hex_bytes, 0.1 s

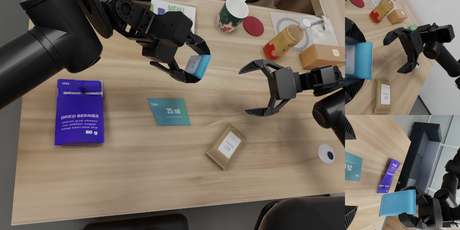R 341 547 285, -93 32 -18, -27 -28 92, 94. L 215 494 312, 88 47 -8, -30 42 -86, 52. Camera 724, 27 90 34, 96 -29 0

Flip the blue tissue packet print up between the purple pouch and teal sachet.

78372D8328FB73B7C000678D88C7F67577348C896E
